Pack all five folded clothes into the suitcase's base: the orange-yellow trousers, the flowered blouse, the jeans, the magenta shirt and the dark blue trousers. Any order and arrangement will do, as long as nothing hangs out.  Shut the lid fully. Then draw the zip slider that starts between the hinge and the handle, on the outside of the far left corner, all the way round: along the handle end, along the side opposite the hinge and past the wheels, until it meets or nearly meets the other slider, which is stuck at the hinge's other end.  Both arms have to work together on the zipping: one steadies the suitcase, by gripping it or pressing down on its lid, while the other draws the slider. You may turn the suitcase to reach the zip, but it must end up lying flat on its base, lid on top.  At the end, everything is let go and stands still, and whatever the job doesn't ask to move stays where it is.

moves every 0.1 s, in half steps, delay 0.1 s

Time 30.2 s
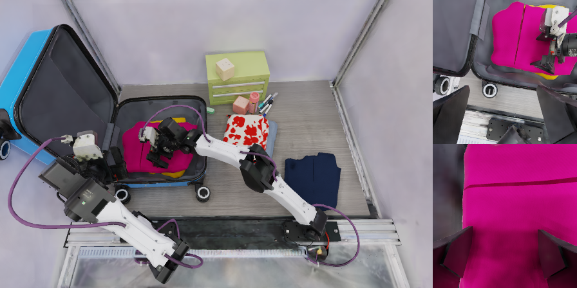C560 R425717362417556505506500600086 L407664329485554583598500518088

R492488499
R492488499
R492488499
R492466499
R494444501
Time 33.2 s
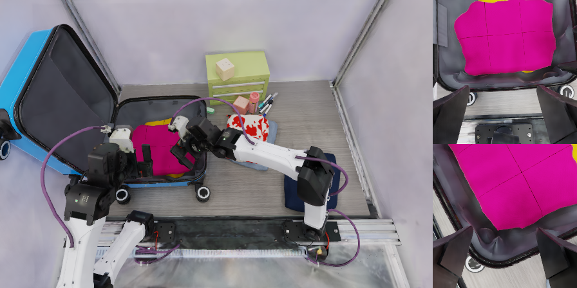C560 R462693353430563535547504588087 L426671337498559580600501501088

R575496516505534507500 L540516555500484502500
R559492518507528507500 L531512546502486500500
R555486520507528509500 L531510548502484500500
R559490520507530509500 L537510549504488499500
R577504515505534505500 L556512553502494500500
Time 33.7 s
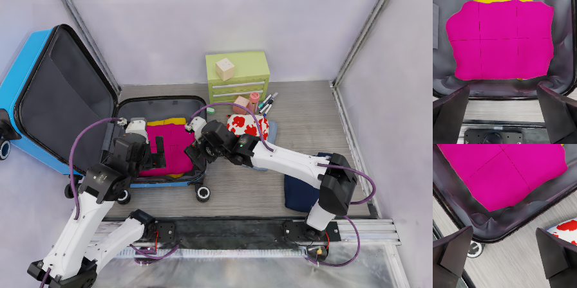C560 R476693351437563545560504580087 L435675344497562578600502502088

R561502518505528505500 L543512546502494500500
R559498518507530505500 L543512546502494500500
R563504515505530503500 L547510548504496499500
R580516511502534502500 L558510550504498499500
R564510513504528501500 L549506544
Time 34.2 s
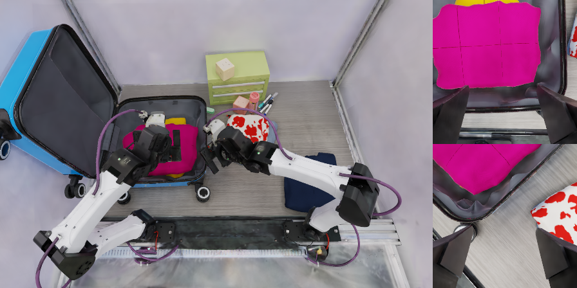C560 R491694349444563554572504570087 L447681352500566575600503498088

R568510513504530501500 L547504548506496499500
R572516510502530500500 L551498549506498497500
R586528506500534498500 L562496556508500497500
R572522510499530496500 L551492549508498497500
R572520510499530496500 L556492551507500495500
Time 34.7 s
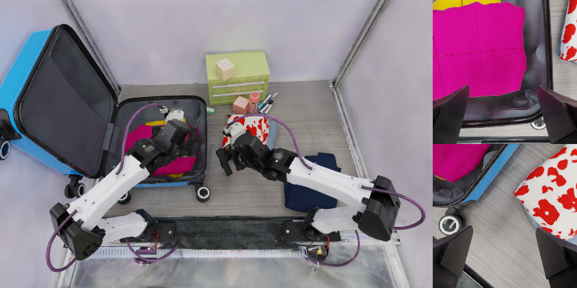C560 R506695348453563562582504557087 L458688359501570572600505495088

R574522508499530496500 L558488552507500495500
R591532503499534494500 L569492561505502495500
R576528505499528494500 L558492550505500495500
R576524505499528494500 L559496548503502495500
R577526505499530494500 L563496546503502493500
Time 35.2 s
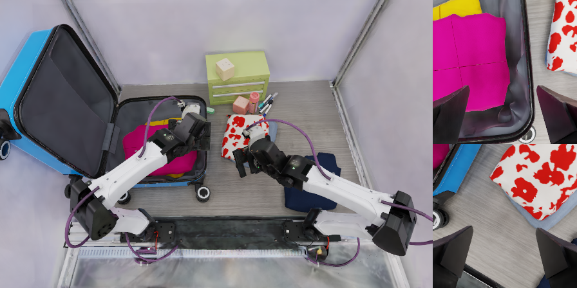C560 R519696346463563568589505545087 L468692366502571571600505492088

R591534501497534492500 L576496554503504493500
R575528502499528492500 L563498546503504493500
R577524503499528492500 L563502544501506494500
R581528501497530492500 L565500545501506494500
R595534499495534493500 L578500554501506494500
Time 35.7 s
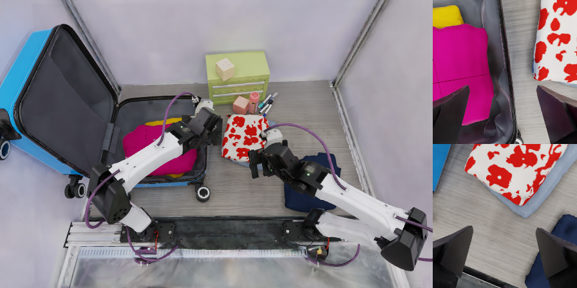C560 R533699345474564572595504530087 L479695374505572569599504489088

R577528499497528492500 L567502543501506496500
R577528499497526490500 L564506541499506496500
R578530497495526491500 L564506541499506496500
R594536495494532489500 L576504552499508496500
R576530497495526491500 L560506540499506496500
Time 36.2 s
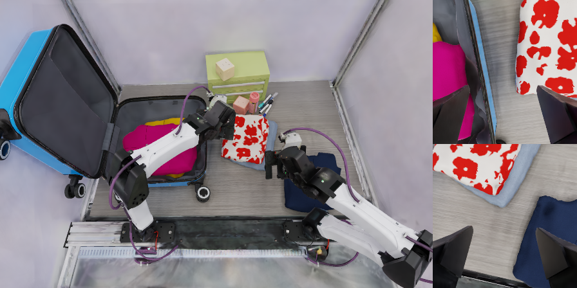C560 R550702343488565575599504512087 L492699382508573568599503485088

R570528494495522491500 L558510536498508498500
R566528497493520491500 L553508533498508498500
R568530494493520491500 L556502539500508498500
R560526496493516491500 L549508529498508500500
R542524496493508491500 L535508521496506503500
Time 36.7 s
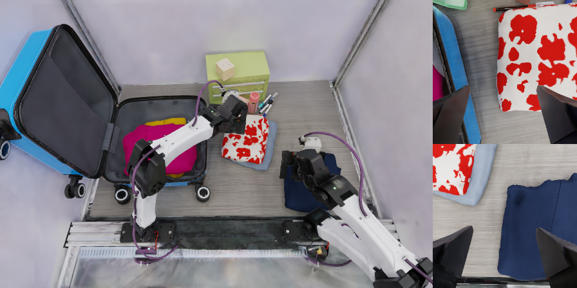C560 R565704341503565576600504493087 L504704389512574566598500482088

R532524498491504491500 L527504516497506505500
R524522501491502493500 L522500513499506504500
R522522501491500493500 L518500510499506504500
R518520501493500493500 L515502508497506505500
R516520502493500495500 L513500508497504505500
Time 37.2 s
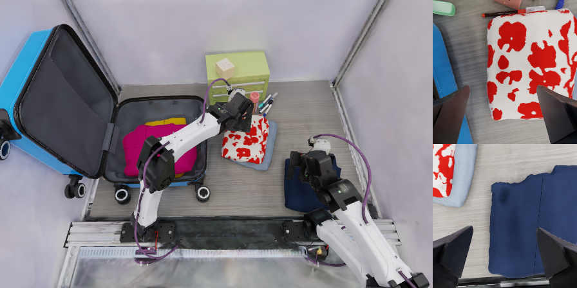C560 R569705340507566575599502488087 L508705391513575565598499480088

R517518504493500495500 L514502510499504504500
R517516504493500495500 L511502509499504504500
R511516505493498495500 L507500505499504504500
R503516506493496495500 L505498503499504504500
R501516506493494495500 L502496502
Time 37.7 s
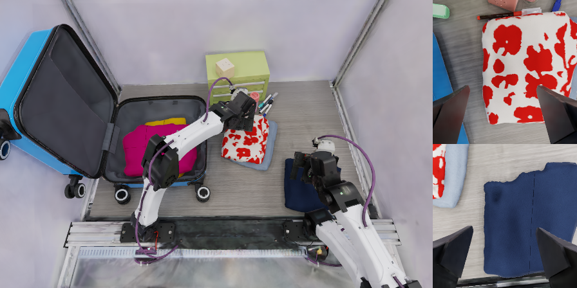C560 R572705339509566575599502486087 L510706393514575564598499480088

R501516506495496495500 L502494502
R501514508495496495500 L500494502
R501514508495496495500 L500496502
R501510510495498497500
R499506510
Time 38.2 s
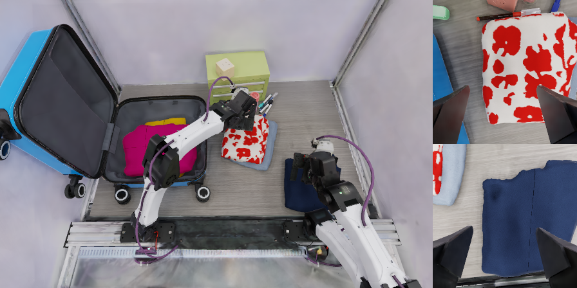C560 R572707339509568573599500487087 L510705393514576564598500479088

R497500508
R497494507
R497494505
R500496502
hold
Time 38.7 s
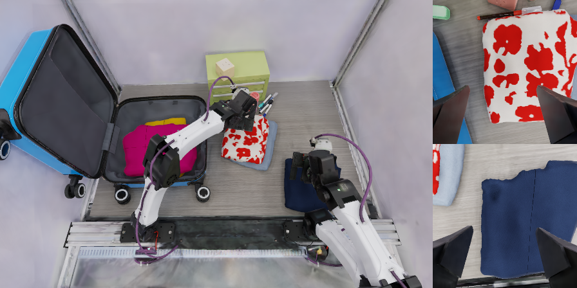C560 R572707340509568573599500487087 L510706393513576563598501478088

hold
hold
R499528504500502500500 L504526501500498500500
R499556506500506500500 L508554503500494500500
R499582508500508500500 L511582505500494500500
R500584512502510500500 L509606505500492500500
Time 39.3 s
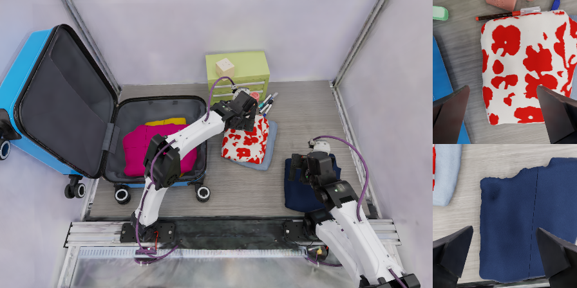C560 R572716340510570571599499487087 L511709393514576563597501477088

R498548516508510501500 L503584506502490500500
R499542520510510501500 L501574508504490497500
R499546518512508500500 L502566512507492495500
R500552514508506501500 L500562512507492495500
R501550510506506501500 L495566509506492497500
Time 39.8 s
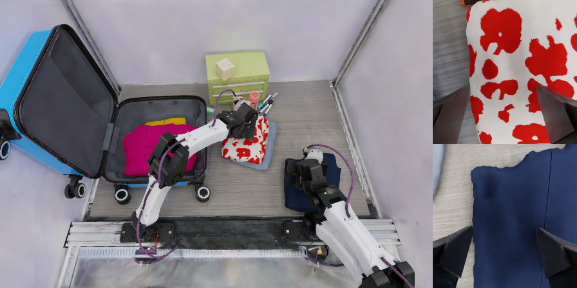C560 R572730340512569571599499485087 L512724393512576563598502478088

R500520514508506501500 L497552507504492497500
R501516506504504501500 L494548501500494498500
R502514498498504500460 L493544497498494500460
R501514494496504501460 L491544493496496501460
R503516490494504499460 L493546491494496501460
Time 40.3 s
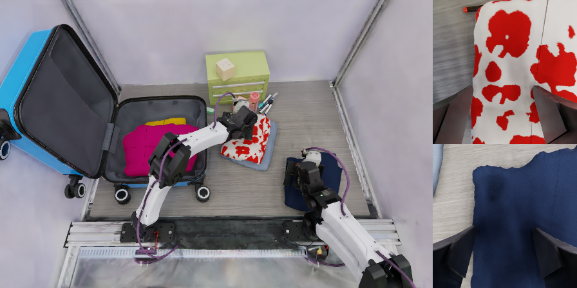C560 R572730343512565575599500484075 L512726395513574566598501480048

R502516488494504499460 L492538489494496501460
R502514488494502499460 L488532490492496503460
R502514488494502499460 L482532488493498507470
R502514488492502501490 L480530487491500507479
R502514488492502501490 L482528486491500509480
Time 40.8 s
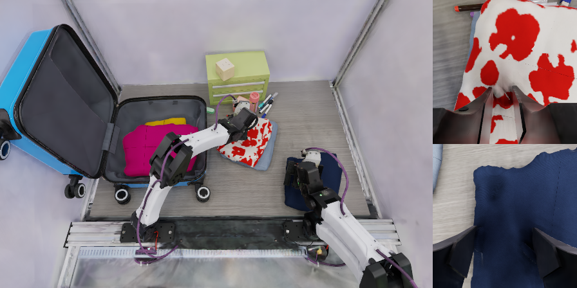C560 R572730343513565575599500483075 L514727395515572567598498481022

R502512488492502501490 L482526486491500509480
R502512488492502501490 L475496481488500502490
R502512488494500501490 L470468476487500494490
R502512488494500499490 L471466478489500493490
R501482490493500491490 L466420476488500484490
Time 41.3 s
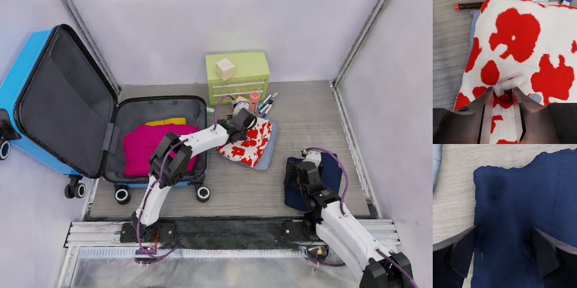C560 R572730343513565575598500483075 L513727394516574566598495481021

R501450490492500485490 L469374480488500475490
R487406492490498473490 L463332483493500467490
R490408503497498476490 L477336497501498467490
R495416521510500482490 L495354509512498470490
R493390533519502477490 L499336510515498466490
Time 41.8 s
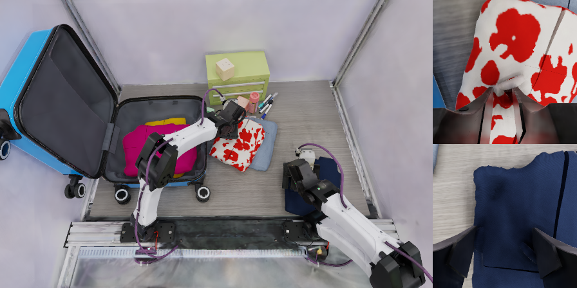C560 R569727337518576563598487488075 L504718388519581555598488485021

R495396539524504481490 L508356513516500469490
R489394550528502486490 L511358519518500469490
R497420551530504496490 L516360528524498470490
R466410547529490494490 L496330527525496462490
R461408550529488494490 L498334529527496464490
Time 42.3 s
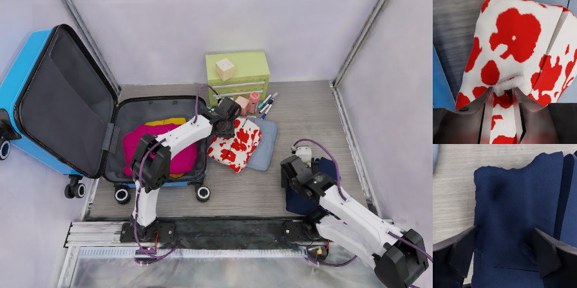C560 R568722336523576561597480489075 L502716386521584550598485485021

R461408554532488496490 L500336530529496466490
R479420553535498501490 L508354529530498471490
R455404555534486497490 L485342520526498468490
R455404553532486498490 L485354520524498470490
R457406555532488499490 L487356522524498470490
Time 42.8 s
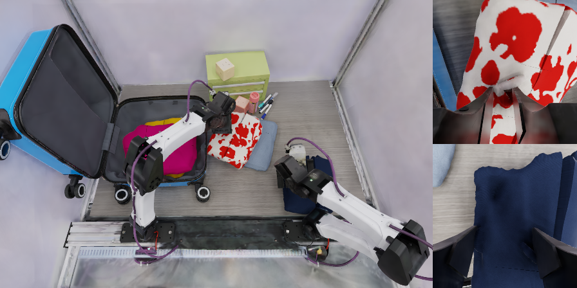C560 R560717337517575563597477501074 L499706387528581551596474488021

R450406558535488501490 L464362517527498476490
R437402555532482498490 L443374510526496482490
R415394558532476498490 L424378507526496484490
R422394560535480501490 L428386508525496488490
R449408554535488503490 L425406511523496495490
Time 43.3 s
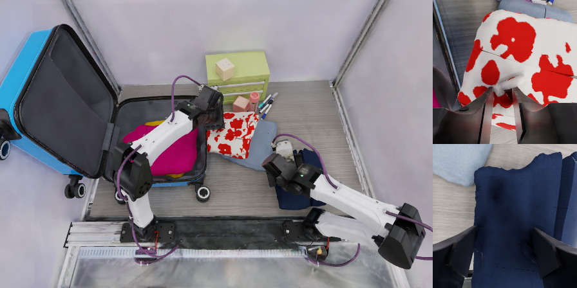C560 R550712339511575565596475511074 L493696385534577554593466490021

R474422548533496503490 L425428513522496499490
R484428545531498504490 L425440513521496503490
R484428545531500504490 L423442515523496505490
R484428545531498504490 L424444519523494509490
R484428547531498504490 L426448521524494511490
